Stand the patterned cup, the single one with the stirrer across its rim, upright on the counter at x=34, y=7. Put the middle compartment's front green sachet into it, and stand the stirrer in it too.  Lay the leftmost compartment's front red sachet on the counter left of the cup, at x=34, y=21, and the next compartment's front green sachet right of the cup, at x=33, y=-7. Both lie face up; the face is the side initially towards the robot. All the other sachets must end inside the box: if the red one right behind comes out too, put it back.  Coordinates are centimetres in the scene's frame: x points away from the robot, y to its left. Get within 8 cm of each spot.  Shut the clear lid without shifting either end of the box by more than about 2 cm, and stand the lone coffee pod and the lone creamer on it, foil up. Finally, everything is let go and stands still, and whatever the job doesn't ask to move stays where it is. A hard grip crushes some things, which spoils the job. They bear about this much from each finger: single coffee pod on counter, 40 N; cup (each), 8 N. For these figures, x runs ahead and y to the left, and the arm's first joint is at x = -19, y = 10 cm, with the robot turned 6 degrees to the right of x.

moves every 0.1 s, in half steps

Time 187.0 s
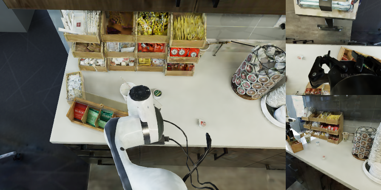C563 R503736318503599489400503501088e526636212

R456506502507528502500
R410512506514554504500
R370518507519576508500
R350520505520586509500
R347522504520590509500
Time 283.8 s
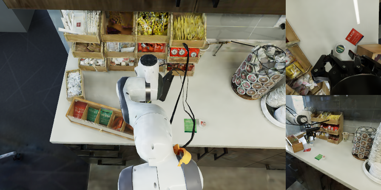C563 R509762375502600500464501407068e514653263

R504560505500492503500
R507566509
R507552515
R504536515
R501522517501498504475
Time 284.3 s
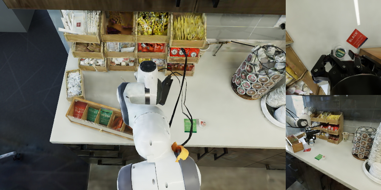C563 R510770374503600500465501406067e513654265

R500512516501498504475
R500510516501498504477
R501510514501498504487
R501510514
R500510513
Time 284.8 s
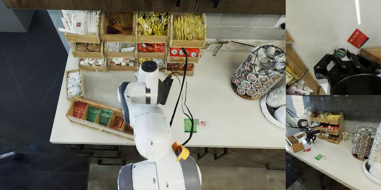C563 R510770375501600500466501406045e514655265

R500510510
R499510508
R498510504
R498510501
R498510501
R498510501
R498510501
R498510501
R498510501
R500510500
R500510500
R500510500
R500510500
R500510500
R500464497
R502418496
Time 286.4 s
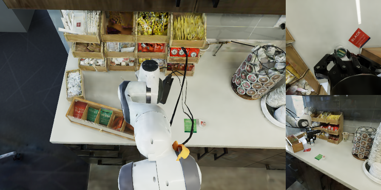C563 R510769376501600501466501406045e514655266

R502372493
R506336485
R511362478
R504374461
R496390444496504495500
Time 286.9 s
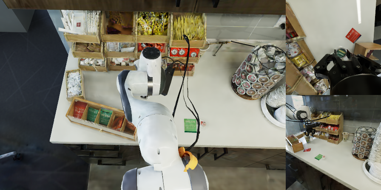C563 R509749377499600502468501405045e517650260

R477416426496504495500
R459436410496504495500
R453456402496504495500
R448470396496504495500
R446478394496504495500
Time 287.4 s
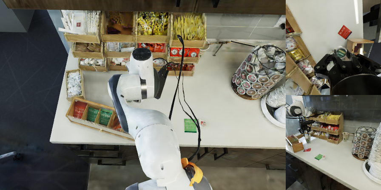C563 R499741367499600501468501405045e518645252

R445480396498504497500
R437480405
R433480416
R429482427502504496500
R426484436502506496500
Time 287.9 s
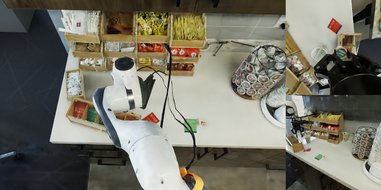C563 R484741355499600499469498405045e518642245

R427486443505506496500
R434486453505504496500
R450484460505504496500
R468494467503504495500
R480502472503506495500
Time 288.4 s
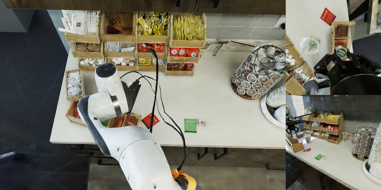C563 R470741349499600499469499405045e516642243

R488508476503506495500
R491510479503504495500
R495508484503504495500
R501508489503504495500
R505510491503504495500
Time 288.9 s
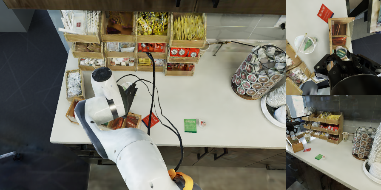C563 R467744347499600499468499405045e515642243

R509512493503504495500
R509512493502504496500
R509510493502504496500
R509504493502504496500
R508502491502504496500
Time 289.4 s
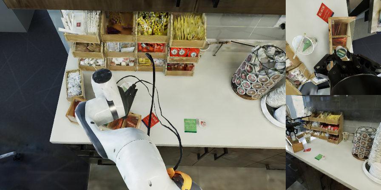C563 R467746347499600499468499405045e515642244

R508502491502504496500
R508502491502504496500
R508502491502504496500
R508502491502504496500
R508502491
R508502491
R508502491
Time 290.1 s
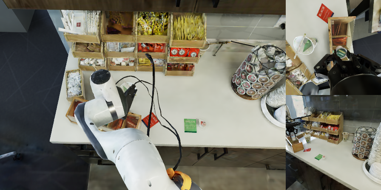C563 R467746347500600500467500406045e515642244

R509500493
R509500493
R509500493502502499519
R509500493500502500519
R509500493500500500518
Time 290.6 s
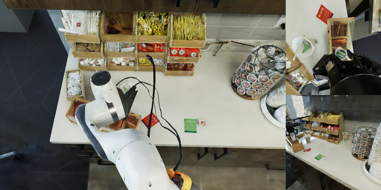C563 R468748346501600500466500406059e515642243

R503492498501500502509
R498484501
R496484501
R496488501
R498496501
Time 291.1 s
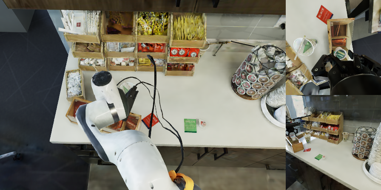C563 R468746346500600501466501406064e516641242

hold
hold
hold
R503456500
R504408502
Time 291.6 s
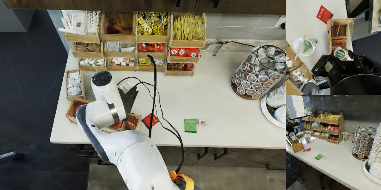C563 R468746346500600501466501406064e516641242

R551406500499502498500
R596418498499504498500
R644456495497508500500
R673486490497508500500
R684504484496508501500
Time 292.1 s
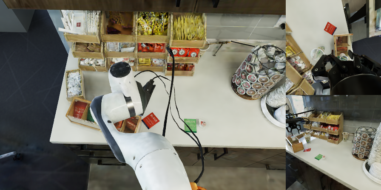C563 R489734348501600501461502408064e524639236

R683508479496506501500
R677506481498506501500
R674504484
R672504488501504502500
R672504491502506503500
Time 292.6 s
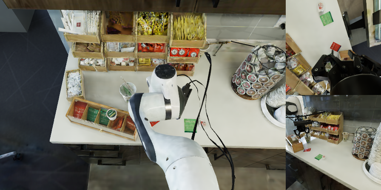C563 R525736345501600499456500410064e533637230

R670508495502506503500
R670512498503504500500
R665526499503502500500
R661540502503502500500
R656566506
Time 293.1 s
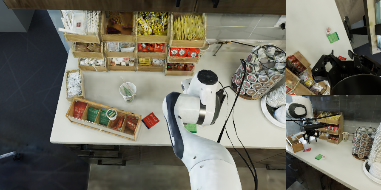C563 R558740342500600500452500412064e537638230

R650586511
R645604515
R645614518
R603586520
R563552524
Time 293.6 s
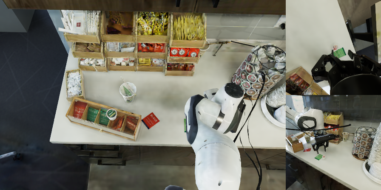C563 R581756340499600500451500413064e536640241

R527520530
R509500531
R504494527
R502494524
R502498519
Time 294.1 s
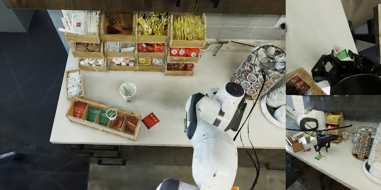C563 R584758342500600500452500412064e535642245

R502502512
R504506505
R503504500
R503502498
hold
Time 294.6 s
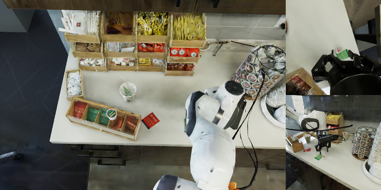C563 R585759344501600500452500412064e534643248

R499496496
R498496497
R495496497
R495498497
R495498497
R498496497
R498496497
R498496497
R498496497
R499496498
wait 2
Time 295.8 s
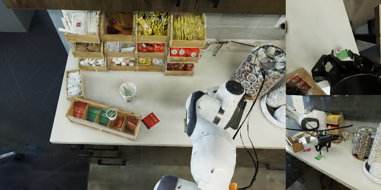C563 R585758344500600500452500412064e535642247

hold
hold
hold
hold
R492528499500510500490
R486548501500516500490
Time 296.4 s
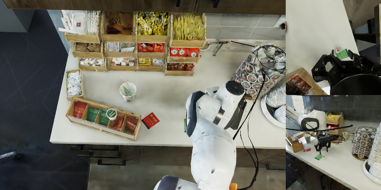C563 R584759343499600500451499413058e534643247

R481562502499522498491
R489554509502518496500
R496554514501514494500
R500550516502510493500
R502548516503510495500
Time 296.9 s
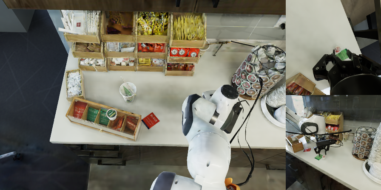C563 R581766343498600499445498417054e533644250

R504542515503508495500
R506538513502508496500
R507536512502506496500
R510534513502504496500
R510534513502504493500
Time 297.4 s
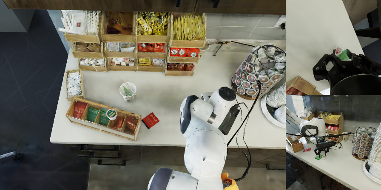C563 R580770343498600499443498418054e532645253

R512534511502502493500
R509530511503502495500
R509524511
R510520510
R512516511
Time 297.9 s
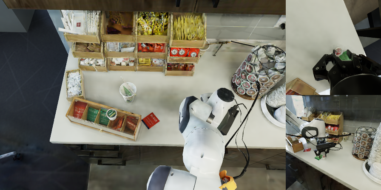C563 R580773343499600499442498418054e532646254

R510514510502500496468
R507514509502500496468
R505512506500500497470
R504506505502500499480
R502502503500500500489
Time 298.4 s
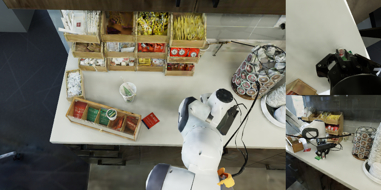C563 R581774344501600500442500419029e531647256

R501500502500500500493
R500500500500498500493
R500500500500498500493
hold
hold
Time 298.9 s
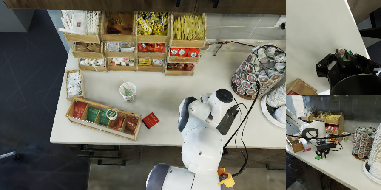C563 R581774344501600500442501418029e532646255

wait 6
R492454499
R482410499
R469370497
R455342492
R435348483
R422366476498506504490
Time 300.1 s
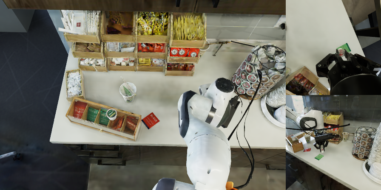C563 R577758347502600501444502417029e533642247

R409404470497506502490
R404436469496504501490
R407462470
R405480468
R405486468496504501490
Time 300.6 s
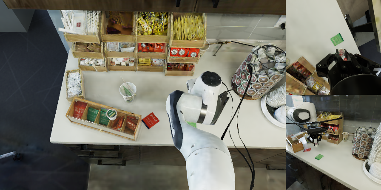C563 R559746347500600501444501417029e535639236

R404488467
R431488468
R430486467
R425486467
R413486467
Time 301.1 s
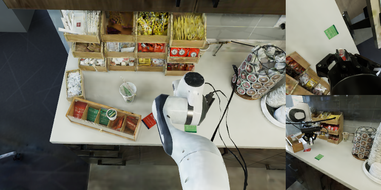C563 R543746346499600501443500418029e534638233

R432486470
R431486471
R428486471
R418486471
R436486472
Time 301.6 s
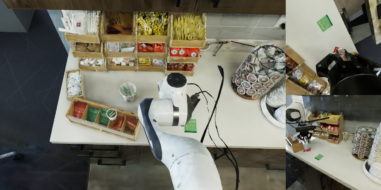C563 R528745345499600501443500417029e533638232

R435486473
R432486472499504496490
R421486471499504496490
R439488472
R436488474
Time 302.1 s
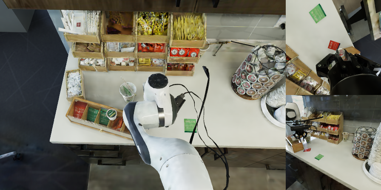C563 R514745344499600501444500417029e531637232

R434488476
R424488476498504497490
R441488478
R437488482498506497490
R436490484498506497490
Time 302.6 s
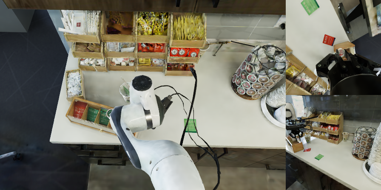C563 R500745341499600501444500417029e529637232

R432490485498506497490
R437490489498506497490
R448502493498506497490
R463510496498506497490
R472516497498506497490
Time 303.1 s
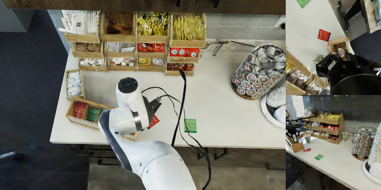C563 R489746339500600501444500417029e527638233

R480516501499506498490
R486514501
R491514502
R494512502
R494514499
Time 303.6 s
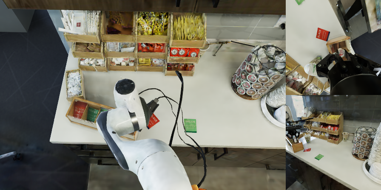C563 R488749340500600500444500417029e525638235

R496516498
R498512497
R496508495
R498502494
R498502494
R498502494
R498502494
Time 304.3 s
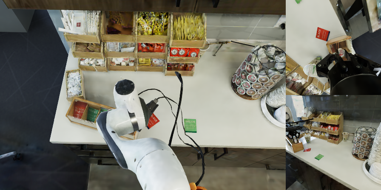C563 R487751340500600500443501418029e524638236

R498502494
R499502493
R502502493
R503502495
R503502495
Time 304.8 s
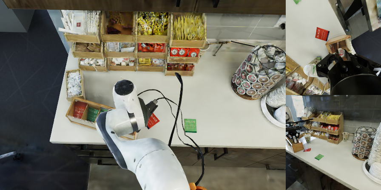C563 R487751340500600500442501419029e524638236

R503502495
R503502495499500498521
R503502495499500498521
R503502495499500498521
R503496500500498500512
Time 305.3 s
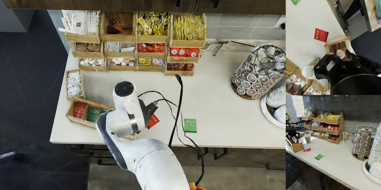C563 R487752338501600499442500419048e524638236

R501490507
R502488509
R501488507
R501488507
R502490506
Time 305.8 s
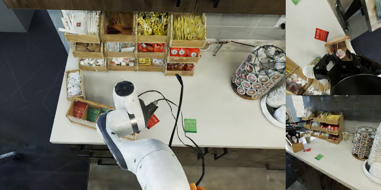C563 R487752339500600500441500419049e524638235

R502494503
hold
hold
R504460499497502500500
R506416501
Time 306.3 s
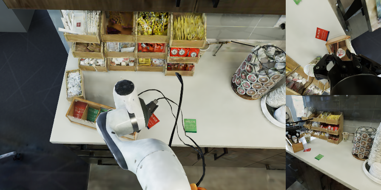C563 R487749340500600500442500418049e525638235

R520408509489526506506
R535418518482548512506
R548446528475570517511
R553468537471582521505
R551484544466586522510
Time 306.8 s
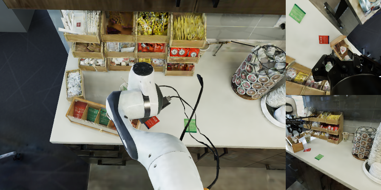C563 R495735342491599493423489437061e528638234

R544494549463588522505
R535502554461588521510
R531506557461586521506
R522514559458586521508
R519520559456584522500
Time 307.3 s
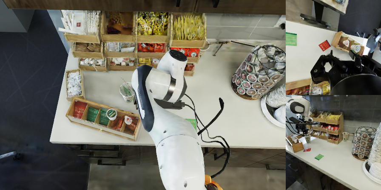C563 R505733350466592482407465496073e526642245

R515526560453584522506
R513530561452582523500
R510532561450582524506
R512532562450582524500
R513532561450582524506
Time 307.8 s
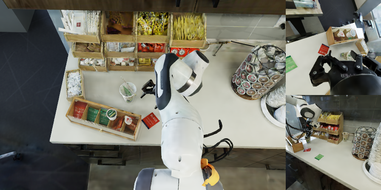C563 R509736359442580483426457551081e525648258

R515532560450580527500
R512532557450580527506
R512534557450580530500
R504544553448580531505
R496554549448580534500
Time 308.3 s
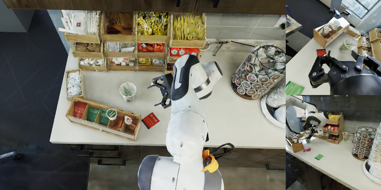C563 R512740368425566495464465586087e527652265

R483574547447578537500
R475590546447578540500
R465600543450572537500
R458602541453568537500
R451590534464548526500
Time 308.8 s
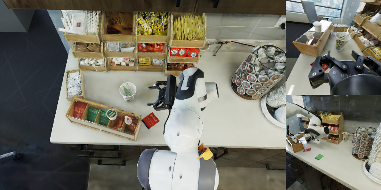C563 R507754376413547516514491599088e526658271

R447574530475532517500
R462548523483520511500
R478528517488514507500
R492518512490512503500
R499514511491512502500
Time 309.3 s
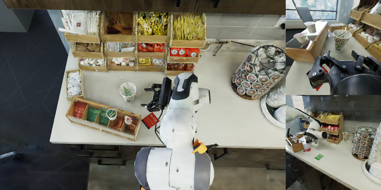C563 R501760377412544520521498598088e524660274

R499514511493510503500
R497512510493510503500
R497514505494508502500
R498514501496504501500
R500510500
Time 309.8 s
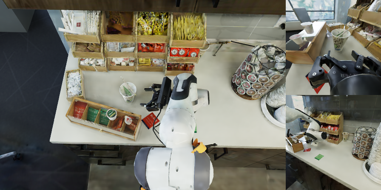C563 R501761379413544522525500597088e524661274

R503504500
hold
hold
hold
hold
